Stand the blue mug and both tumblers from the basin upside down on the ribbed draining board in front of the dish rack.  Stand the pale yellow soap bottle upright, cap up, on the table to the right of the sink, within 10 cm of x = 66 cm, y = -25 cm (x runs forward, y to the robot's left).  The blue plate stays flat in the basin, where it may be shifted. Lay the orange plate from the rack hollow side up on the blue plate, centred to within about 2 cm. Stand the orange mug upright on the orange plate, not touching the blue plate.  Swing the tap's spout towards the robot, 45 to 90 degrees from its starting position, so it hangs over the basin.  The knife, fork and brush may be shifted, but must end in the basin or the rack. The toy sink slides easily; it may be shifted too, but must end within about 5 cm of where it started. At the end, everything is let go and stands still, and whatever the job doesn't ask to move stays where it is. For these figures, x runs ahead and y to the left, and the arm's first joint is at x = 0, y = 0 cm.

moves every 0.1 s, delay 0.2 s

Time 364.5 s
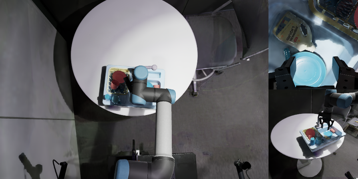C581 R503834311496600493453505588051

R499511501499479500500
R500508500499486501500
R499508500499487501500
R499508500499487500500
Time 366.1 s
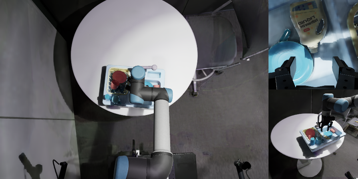C581 R503841311501600491409505540051

R500506500499493500500
R499506500499492500500
R499506500499492500500
R499506500500492500500
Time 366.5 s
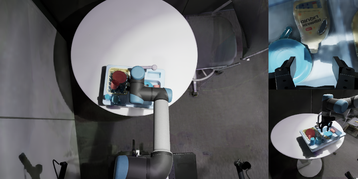C581 R503842311502600491405505532051

R500506500499493500500
R499505500499496500500
R499504500
R499504500
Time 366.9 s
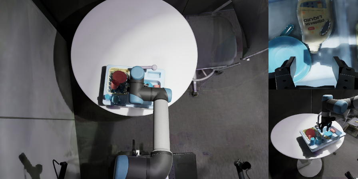C581 R503843311503600491403505524051

R499504500
R499504500
R500502500
R500501500
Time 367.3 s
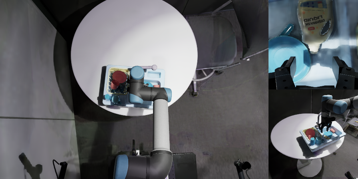C581 R503844311503600491403505523051

hold
hold
R501504499504499502472
R502507498507499504472
R502507497508499505473
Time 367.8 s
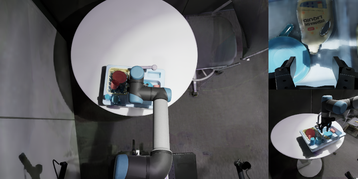C581 R503844311502600491403505523050

R501505498506499504489
R501504499504499503500
R501504499503499502500
R501502499503500502500
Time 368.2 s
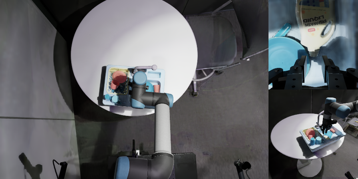C581 R503847311497600499402498521022

R500502499
R500502500
R500502500
R500503500
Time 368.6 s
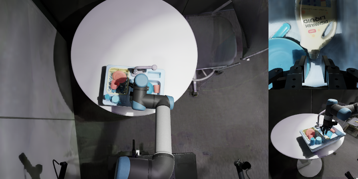C581 R503849310495600501402495521022

R500503499
R500503499
R500503499
R500503500
